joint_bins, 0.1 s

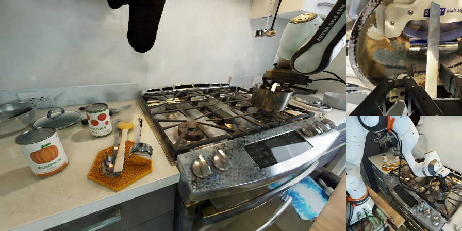R joints -21 23 -21 -124 -46 172 72, 503 -426 124, 20 -48 -86, 92 40 -1, 42. Camera 168 401 324, 76 -47 -46, -51 -86 4

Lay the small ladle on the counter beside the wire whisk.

129 128 126 128 126 128 130 7
